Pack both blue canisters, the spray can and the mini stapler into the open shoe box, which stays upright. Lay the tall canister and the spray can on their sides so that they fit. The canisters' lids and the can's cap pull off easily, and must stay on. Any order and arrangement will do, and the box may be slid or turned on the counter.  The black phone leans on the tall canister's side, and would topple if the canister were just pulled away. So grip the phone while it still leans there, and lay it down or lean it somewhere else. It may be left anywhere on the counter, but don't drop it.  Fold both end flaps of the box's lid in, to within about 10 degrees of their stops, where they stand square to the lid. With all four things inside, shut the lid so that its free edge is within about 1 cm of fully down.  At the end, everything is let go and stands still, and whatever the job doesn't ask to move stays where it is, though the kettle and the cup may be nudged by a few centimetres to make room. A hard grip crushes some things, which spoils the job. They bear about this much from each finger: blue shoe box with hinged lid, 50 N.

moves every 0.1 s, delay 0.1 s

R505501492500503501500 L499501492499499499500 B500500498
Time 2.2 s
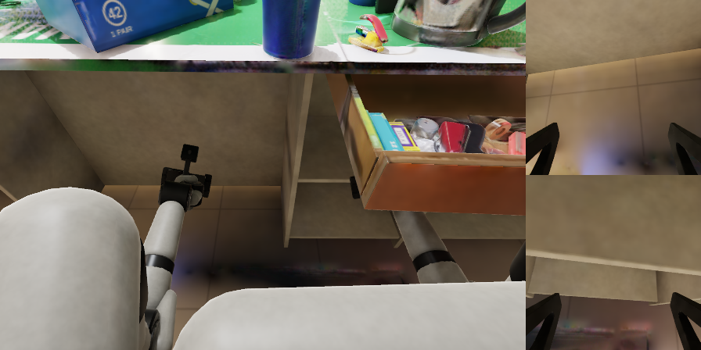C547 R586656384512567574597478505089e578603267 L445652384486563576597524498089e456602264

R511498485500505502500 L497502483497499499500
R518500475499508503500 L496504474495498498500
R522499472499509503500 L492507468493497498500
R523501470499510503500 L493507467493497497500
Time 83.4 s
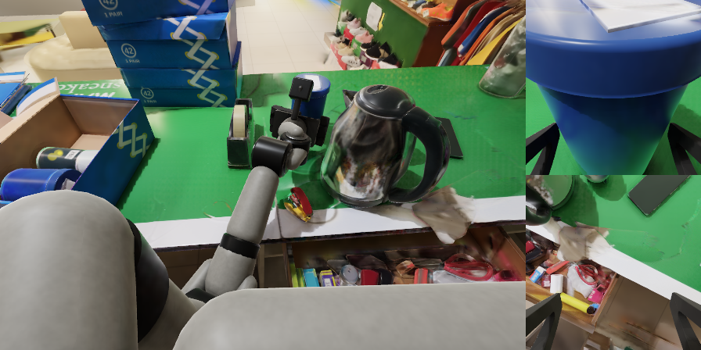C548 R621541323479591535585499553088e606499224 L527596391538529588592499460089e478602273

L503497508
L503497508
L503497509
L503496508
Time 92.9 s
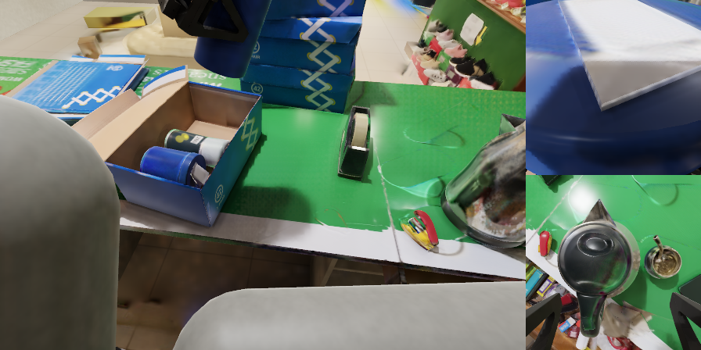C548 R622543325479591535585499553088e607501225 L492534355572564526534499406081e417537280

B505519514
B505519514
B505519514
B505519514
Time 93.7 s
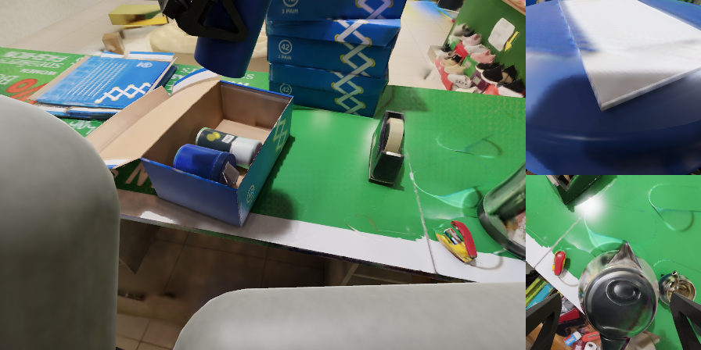C547 R623542325479591535585499553088e608500226 L493533355572564526534499406081e418536280

B505519514
B505519514
B505518514
B505518514
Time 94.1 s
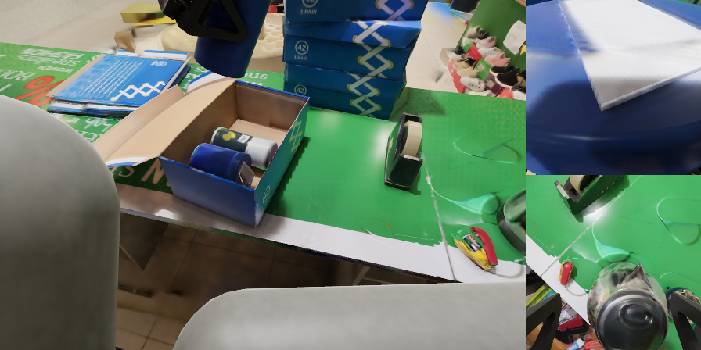C548 R624540322479591535585499553088e609498222 L494532352572564525534499406081e419534277

B505518514
B505519514
B505519513
B505519513
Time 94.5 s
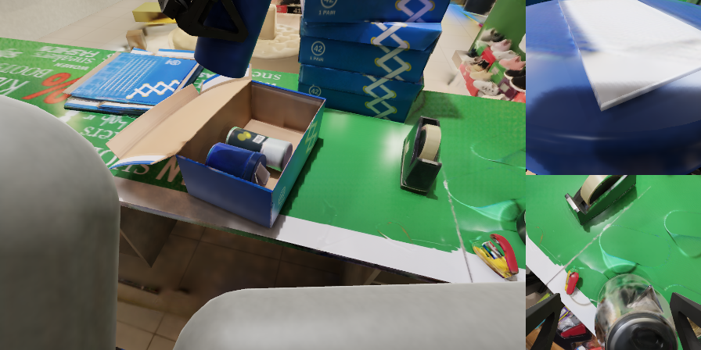C548 R620541321479591535585499553088e605499222 L490532351572564526534499406081e415535276

B505519514
B505519514
B505519514
B505519514
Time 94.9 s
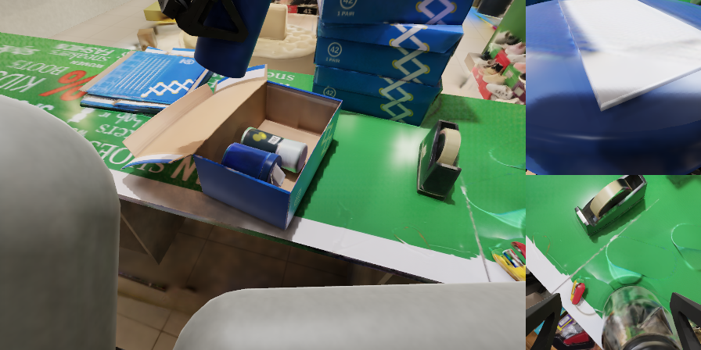C548 R620541320479591535585499553088e604499220 L490533350572564525534499406081e414535275

B504519514
B504519514
B504519514
B504519513
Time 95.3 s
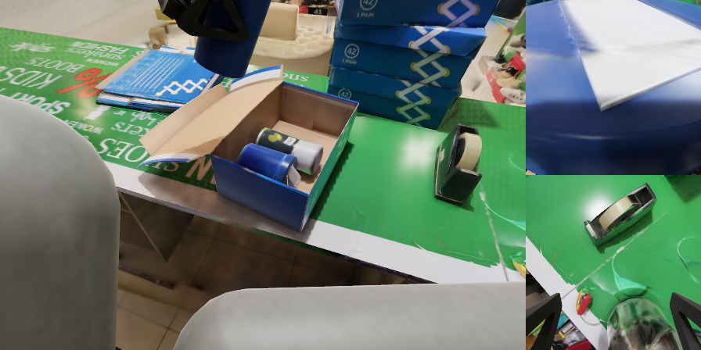C549 R620543321479591535585499553088e605502221 L490535351572564526534499406081e415537275

B503514509
B501510505
B500505502
hold
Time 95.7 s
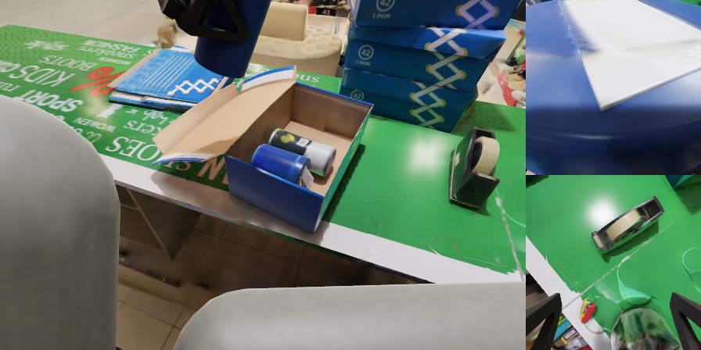C548 R619542321479591535585499553088e604500222 L489534352572564525534499406081e414536277

hold
hold
L503503502501502503500
L507506504502504506500
L515511507504508510500
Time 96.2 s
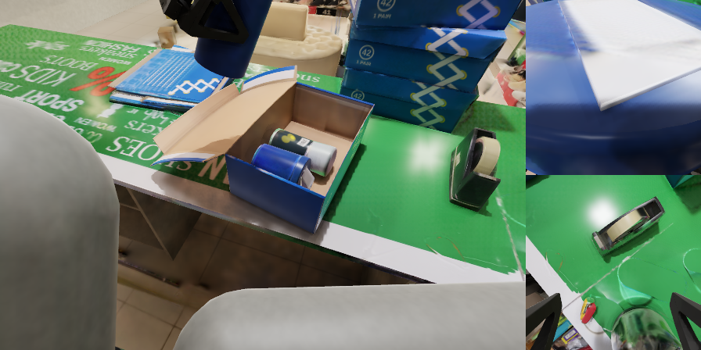C548 R619542321479591535585499553088e604500222 L490536353570567525532501405081e415534278

L520513510506511513500
L523514511507512514500
L524512510507512514500
L523512511507512515500
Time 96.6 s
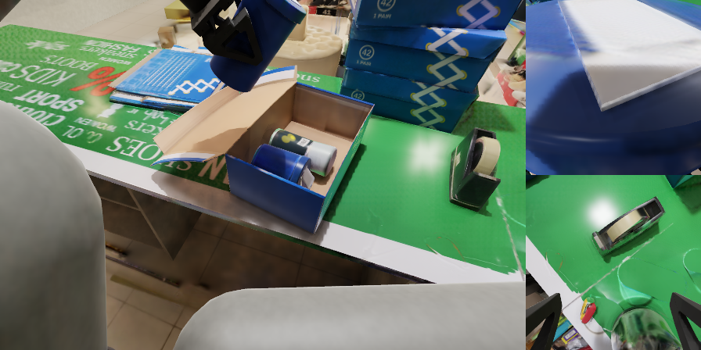C548 R619542321479591535585499553088e604500222 L497545358558579521517513402081e420528282

L524512511507513515500
L525513511506513515500
L525513511506512515500
L525513511507512514500
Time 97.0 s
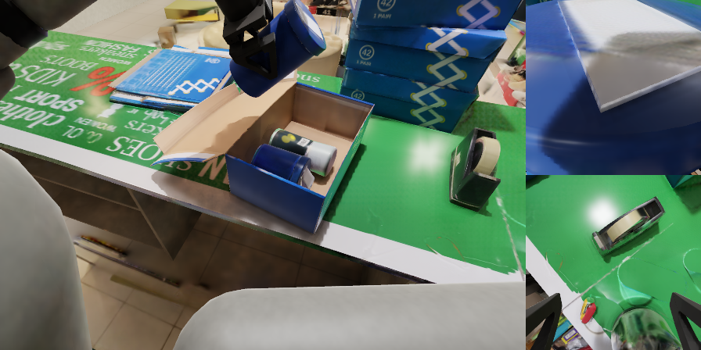C548 R619542321479591535585499553088e604500222 L504552363544588519499522402081e427525288

L525514511507513514500
L524516511506512515500
L524515511505512516500
L526514511506512515500
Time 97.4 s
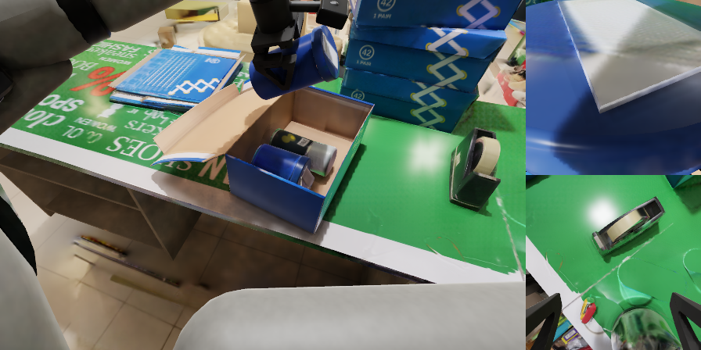C548 R619542321479591535585499553088e604500222 L511560369527594521478527406081e436522295

L526514512506512515500
L524519510505511514500
L522522510504510512500
L518527509503507509500
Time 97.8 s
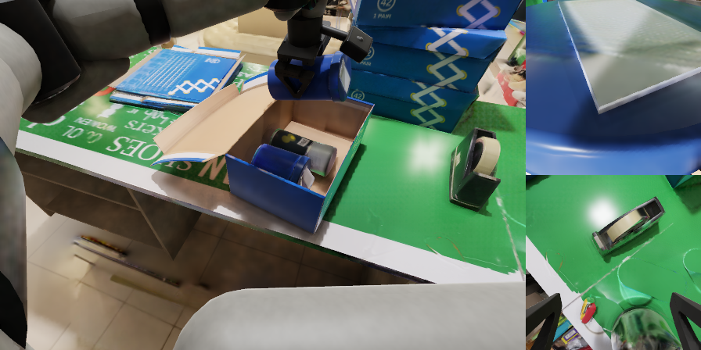C548 R619542321479591535585499553088e604500222 L521569375509596525457527414081e449522301

L515529509502505506500e521505508
L511521505501504503500e514503504
L508522505
L509526508501501501500
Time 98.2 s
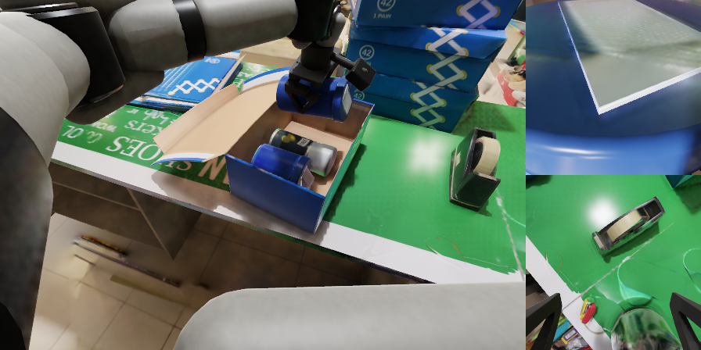C548 R619542321479591535585499553088e604500222 L524579378504596527452526416081e456525304

L507530507
L507532503
L506527504
L506521505
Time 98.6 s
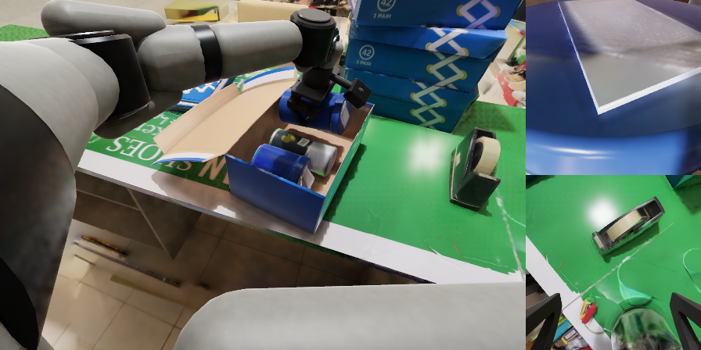C547 R621542321479591535585499553088e606500221 L528590380503596526452525416081e461529305

L506518503
L504511501
L504508500
L503508502
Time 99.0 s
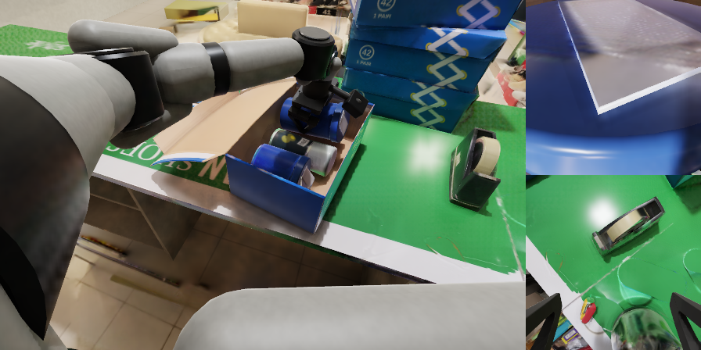C547 R621542321479591535585499553088e606500221 L529596381503596527452525416081e463533306

L504510501
L503510500
L503509500
L503505501
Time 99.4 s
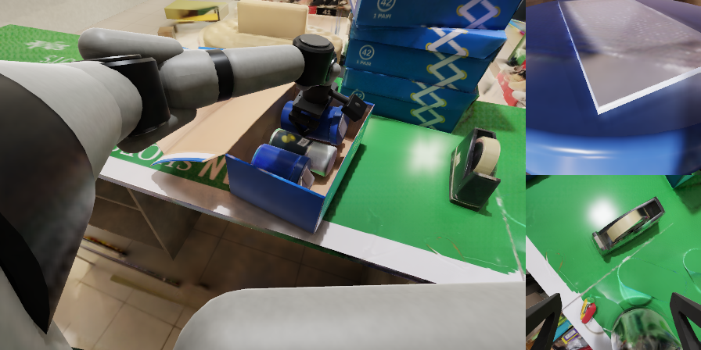C547 R621542321479591535585499553088e606500221 L529599382503596527452525416081e464534306

L503505501
L504505501
L503504500
L502502500
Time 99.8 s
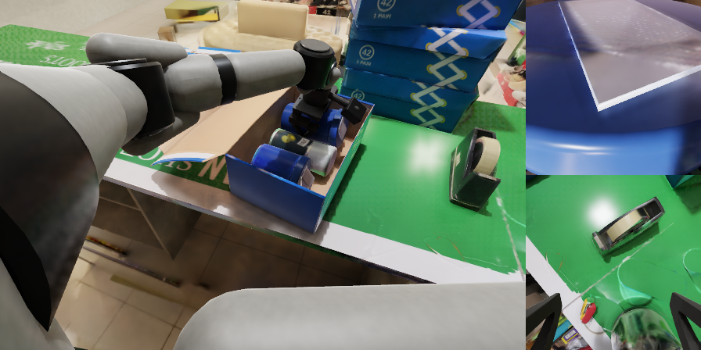C547 R621542321479591535585499553088e606500221 L529601383503596527452525416081e465535306

L502501500
L502501500
L501501499
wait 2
L501501500501501500514
L500500500500501500509
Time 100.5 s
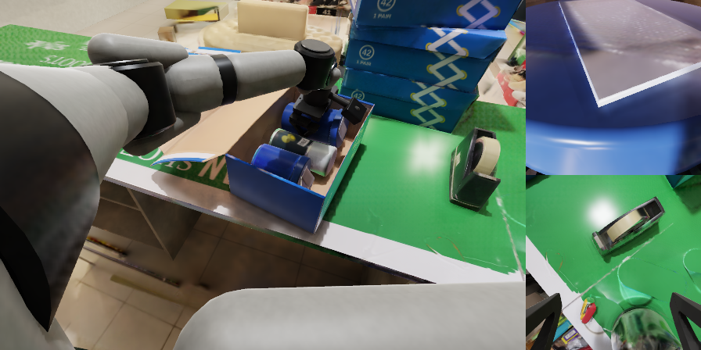C547 R621542321479591535585499553088e606500221 L530601383503596528451526416082e465535307

L500500499500500500507
hold
hold
hold
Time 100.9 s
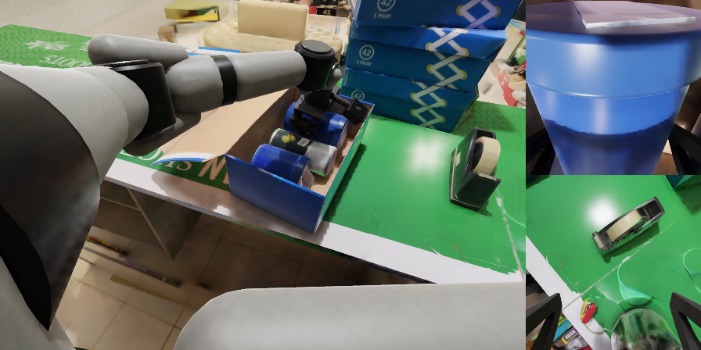C547 R621542321479591535585499553088e606500221 L530601383504596528450526417088e465536307

hold
R500505494500503500492 L497491499
R500510488500506501492 L495483497
R500516479501510501484 L491472496
R503519474501513500484 L487464497
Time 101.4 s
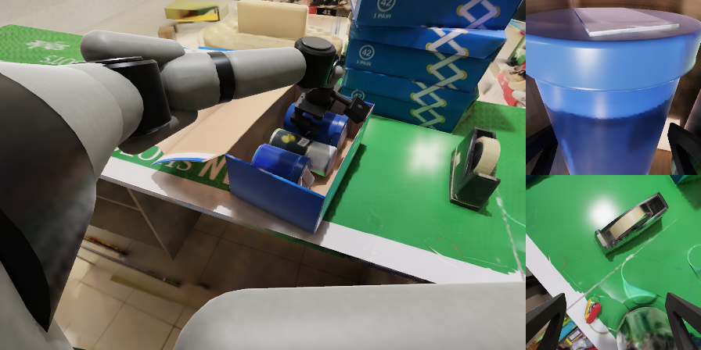C547 R620544318480591536587500549078e606502218 L530598381504596527450526417088e464534306

R501519474500512501484 L488462498
R501519474500513501490 L487463497500499499500
R501521472501514500495 L486464495
R501520473501512500500 L485466497
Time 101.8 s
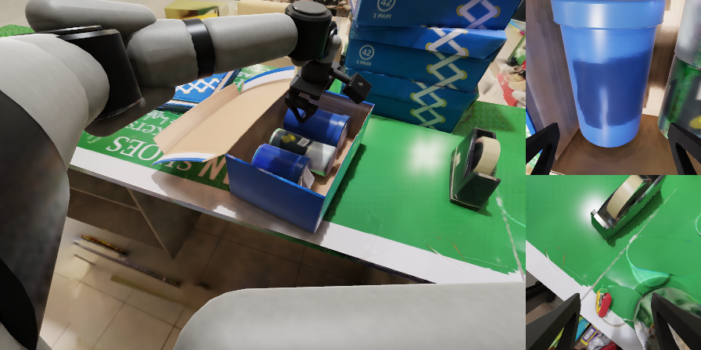C547 R621552307487591539595500533057e607510209 L526584379505596527450526417088e458527304

R501520474501512501500 L485470496499498497500
R500522473500514501500 L484473494498497495500
R499521474500512501500 L482477495498497496500
R500523476500511501500 L480481496497496494500
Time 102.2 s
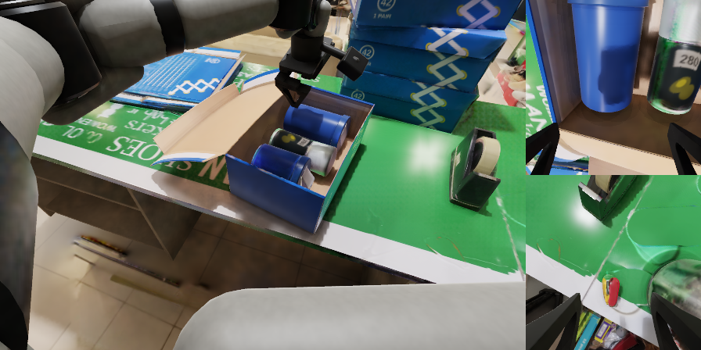C547 R621561297493591541599500515056e605521201 L521573377509596526454527416088e452522301

R501526477501511500500e488519480 L480483494496495492500
R499526479500510501500e486512481 L480487495497495492500
R500530482499508501500 L479492494496495491500
R500534485500507501500 L479493494495494489500
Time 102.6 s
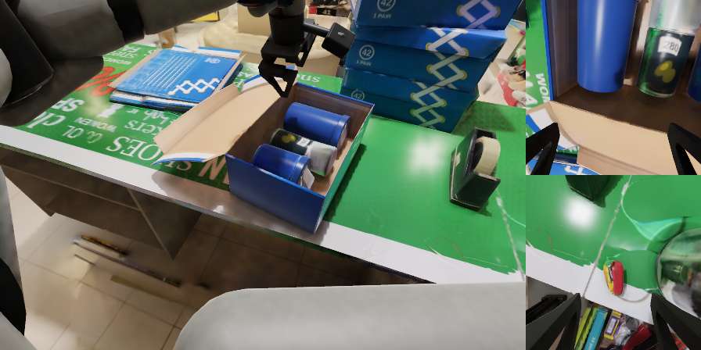C547 R621570288499591542600500502056e602529193 L514566374518596523461528412088e444520296

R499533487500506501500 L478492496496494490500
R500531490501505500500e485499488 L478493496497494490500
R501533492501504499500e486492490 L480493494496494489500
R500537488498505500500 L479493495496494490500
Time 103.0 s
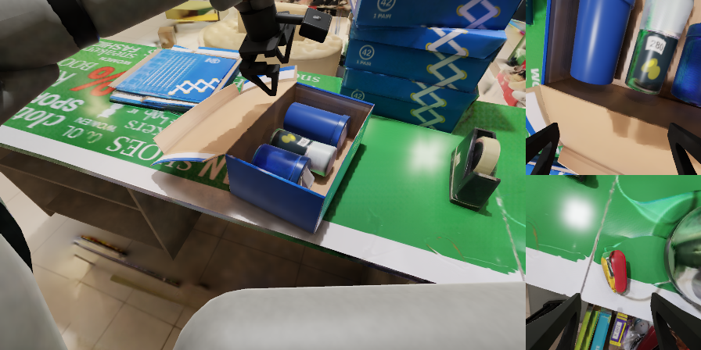C547 R621583284501591542600501495056e597534189 L507563371531593519472528408088e435522291

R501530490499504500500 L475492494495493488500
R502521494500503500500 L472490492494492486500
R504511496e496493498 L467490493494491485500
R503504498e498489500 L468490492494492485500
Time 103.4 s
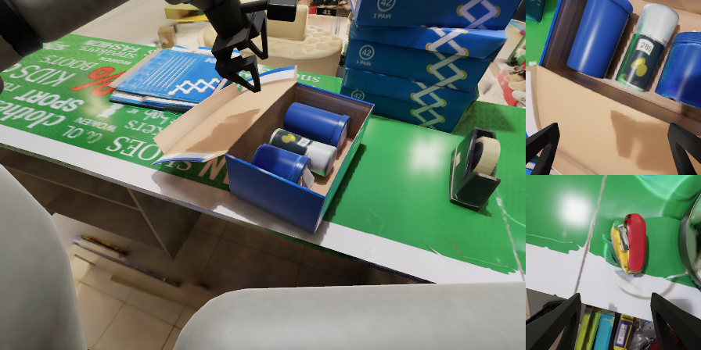C547 R620594281502591541600502491056e594534187 L498559368547587516487525404088e427523284

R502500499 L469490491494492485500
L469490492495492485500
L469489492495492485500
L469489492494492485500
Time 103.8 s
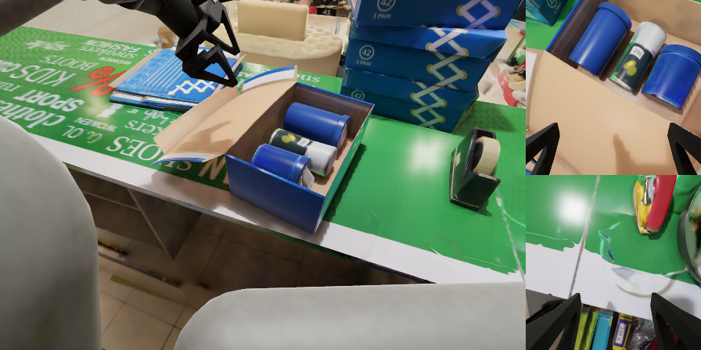C547 R621595280503591541599501490056e594531187 L485554363566574516505517402088e418522272

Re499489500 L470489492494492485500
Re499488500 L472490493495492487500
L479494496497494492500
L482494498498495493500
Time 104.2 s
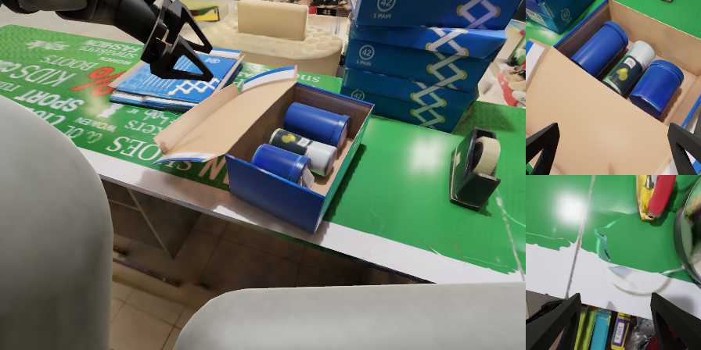C547 R622595280504591541599501489056e594529187 L477551359576563517515508401088e414520264

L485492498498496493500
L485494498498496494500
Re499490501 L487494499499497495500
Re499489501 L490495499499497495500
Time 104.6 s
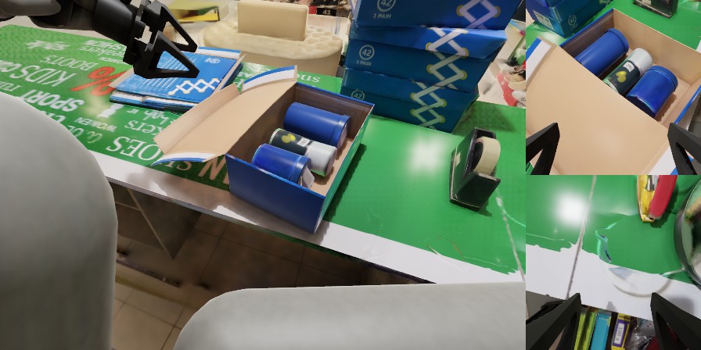C547 R622595280504591541599501489056e594529187 L472548358581556519520504402088e413518260

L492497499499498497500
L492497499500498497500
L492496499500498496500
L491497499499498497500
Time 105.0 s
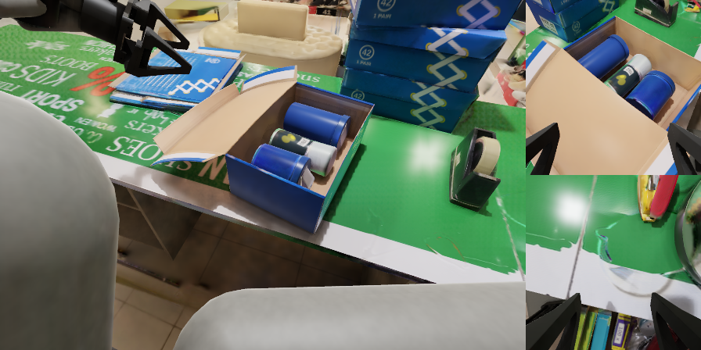C547 R622595280504591541599501489056e594527187 L469546357583551521523502403088e413517258

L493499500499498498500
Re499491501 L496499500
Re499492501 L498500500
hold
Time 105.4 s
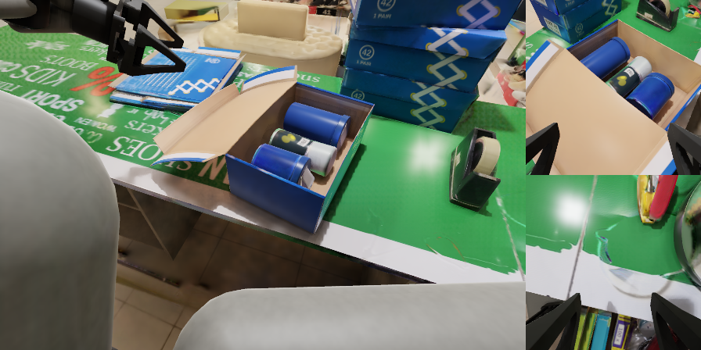C547 R622595280504591541599501489056e594526187 L468546357584550522525501403088e413516257

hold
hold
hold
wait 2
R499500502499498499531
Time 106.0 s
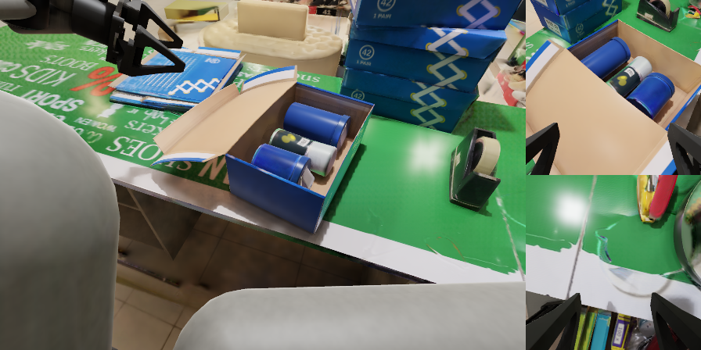C547 R622595280504591541599501489056e594525188 L467546357584550522525501403088e413516257

R499499504498495498531
R498498509496489496519
R497498513493485495500
R494497515492483495500e517475523
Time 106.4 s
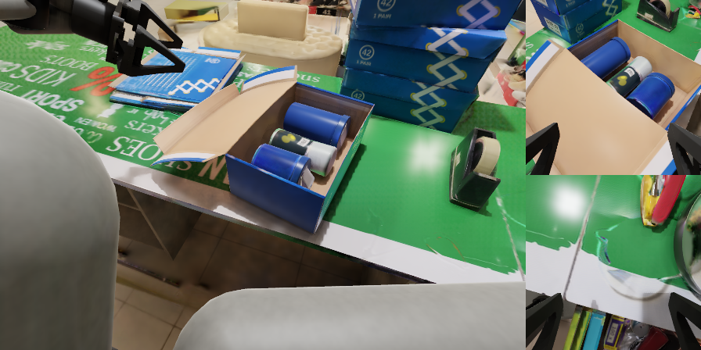C547 R622595282504593537600496498087e596522191 L467546357584550522525501403088e413516257

R496496515492483494500
R495498514492483494500
R494499514492483495500
R496498514492483495500
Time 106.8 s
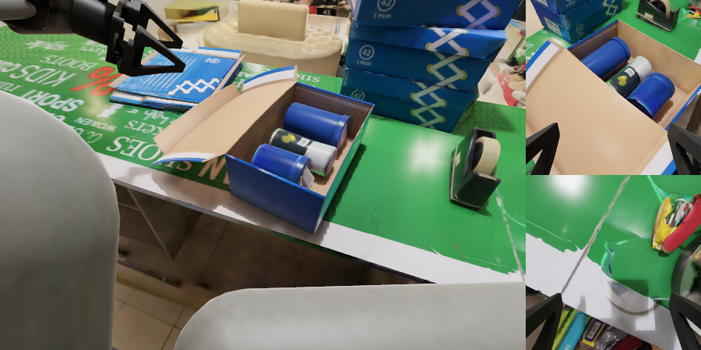C547 R620594289505596527596488525087e603514201 L467546357584550522525500403088e413516257

R497498513492483495500
R498499512492483495500
R499499512492483495500
R500499511492483494500
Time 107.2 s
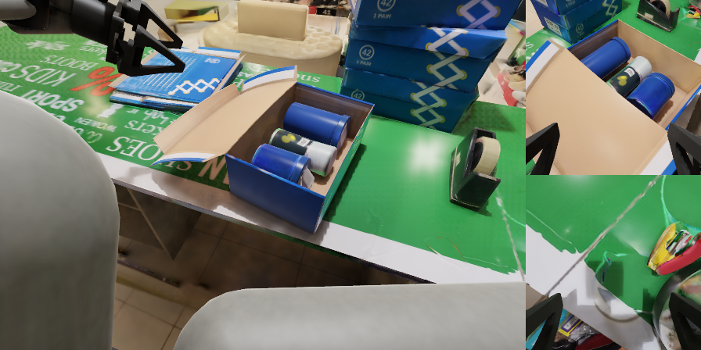C547 R620593293508598519588484545087e606510209 L467546357584550522525500403088e413516257

R501499511492483494500
R502500510492484495500
R504500509492484495500
R507501508491484495500
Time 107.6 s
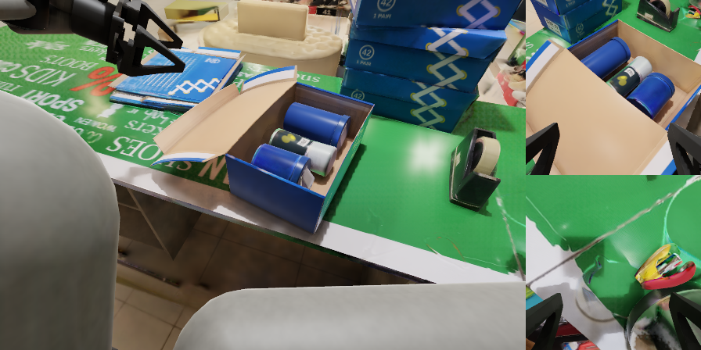C547 R620593297513599511573483566087e608507216 L467546357584550522525500403088e413516257

R510501507491484494500
R511501506492484494500
R510501505492484495500
R511502504491485495500
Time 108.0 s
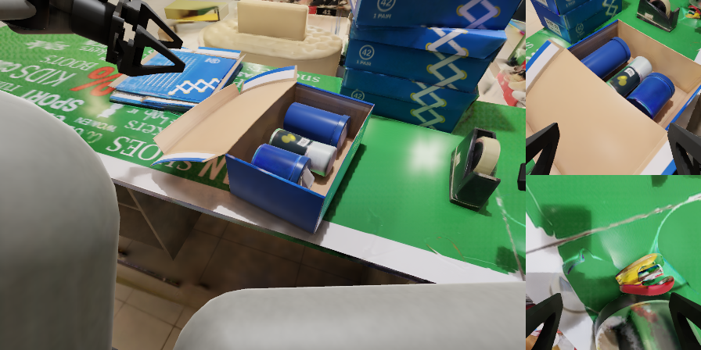C547 R624593301519598505554485583087e609506221 L467546357584550522525500403088e413516257

R511503504490485494500
R511503504491485494500
R510503503492486495500
R508502500494491496500
